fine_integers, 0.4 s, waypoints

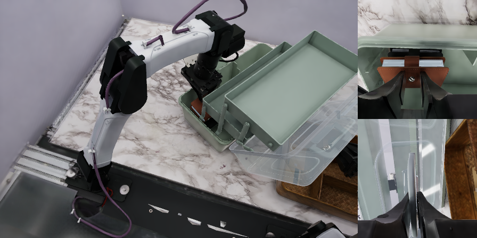R 263 -316 153, 87 46 -17, -12 -15 -98, 7. L 337 67 118, 9 19 -98, 85 -52 -2, 20. Camera -119 0 714, 49 16 -85, 30 -95 -1
26317,-31592,15337,-15961,8796,-8352,734,33682,6726,11837,-26249,-14663,-2659,1959

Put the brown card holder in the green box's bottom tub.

26297,-31568,15330,-15955,8806,-8329,0,33347,5748,11014,-27089,-14745,-1093,872
